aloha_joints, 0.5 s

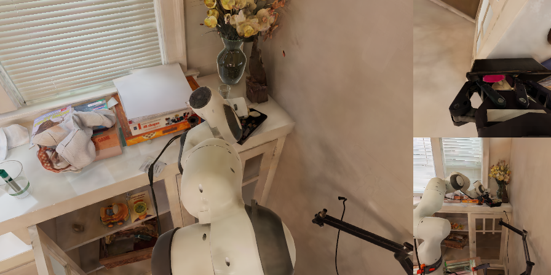R joints -14 42 -29 -78 -14 145 58, 649 -540 35, 11 -59 -80, 98 19 0, 67. Camera 150 3 749, 54 -43 -72, -62 -79 0
[-0.245, 0.742, -0.508, -1.367, -0.249, 2.523, 1.020, 0.76]

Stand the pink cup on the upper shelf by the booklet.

[-0.240, 0.733, -0.510, -1.380, -0.252, 2.526, 1.022, 0.27]
